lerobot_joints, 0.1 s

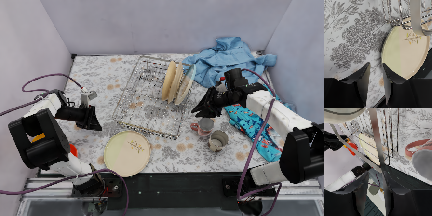R joints 14 84 59 -37 -39 51, 267 -104 158, 20 70 -69, -35 -60 -72, 24. L joints 25 95 60 -62 41 49, 244 321 75, 21 -63 -75, -41 -75 52, 22. Camera -128 22 849, 52 2 -86, 0 -100 -2
{"right_j1.pos": 14.3, "right_j2.pos": 83.8, "right_j3.pos": 59.1, "right_j4.pos": -36.9, "right_j5.pos": -39.4, "right_j6.pos": 50.5, "right_grip.pos": 26, "left_j1.pos": 25.1, "left_j2.pos": 95.0, "left_j3.pos": 59.7, "left_j4.pos": -61.9, "left_j5.pos": 40.8, "left_j6.pos": 48.9, "left_grip.pos": 24}

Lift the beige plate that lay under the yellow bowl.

{"right_j1.pos": 14.3, "right_j2.pos": 83.8, "right_j3.pos": 59.1, "right_j4.pos": -36.9, "right_j5.pos": -39.4, "right_j6.pos": 50.5, "right_grip.pos": 26, "left_j1.pos": 24.6, "left_j2.pos": 96.0, "left_j3.pos": 58.5, "left_j4.pos": -67.9, "left_j5.pos": 41.1, "left_j6.pos": 50.8, "left_grip.pos": 24}
